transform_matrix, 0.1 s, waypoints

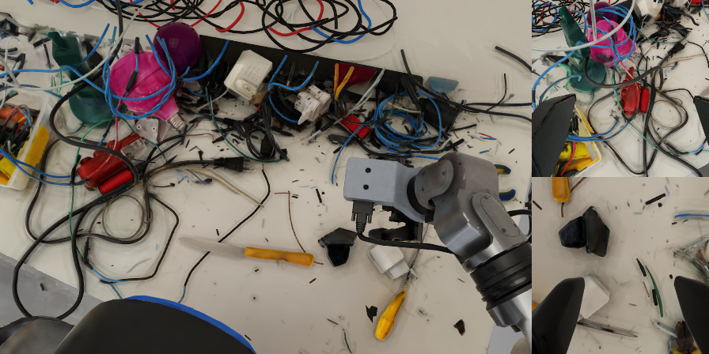R 281 -120 88, -6 32 -95, 99 16 -1, 62. L 162 342 238, 71 -40 -58, -48 -88 3, 82. Camera 91 -30 696, 29 10 -95, 33 -94 0
right matrix: -0.147 0.987 -0.056 0.281 0.934 0.158 0.320 -0.120 0.325 -0.005 -0.946 0.088; gripper: 0.062
left matrix: 0.524 -0.476 0.707 0.162 -0.253 -0.879 -0.404 0.342 0.813 0.034 -0.581 0.238; gripper: 0.082

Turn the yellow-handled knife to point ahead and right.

right matrix: -0.477 0.875 -0.081 0.269 0.837 0.481 0.263 -0.097 0.269 0.058 -0.961 0.086; gripper: 0.063
left matrix: 0.524 -0.476 0.706 0.162 -0.252 -0.879 -0.405 0.342 0.813 0.034 -0.581 0.238
